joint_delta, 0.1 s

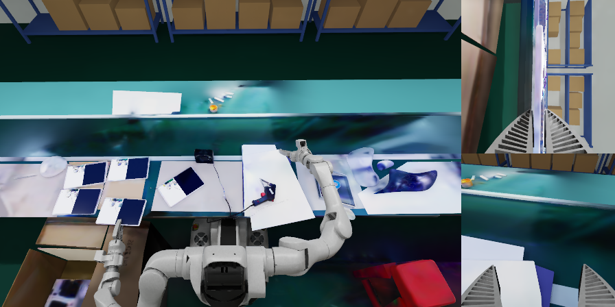R joints -56 -57 -18 -89 58 -53 4, 716 -395 120, 75 15 -65, 20 -98 0, 119. L joints 128 16 -47 -76 -106 43 -36, 306 600 16, 99 11 -9, 9 1 100, 16. Camera -165 -20 1360, 57 0 -82, -2 -100 -1

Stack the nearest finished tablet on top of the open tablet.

R500500500500500500500501 L500499501500501499495484
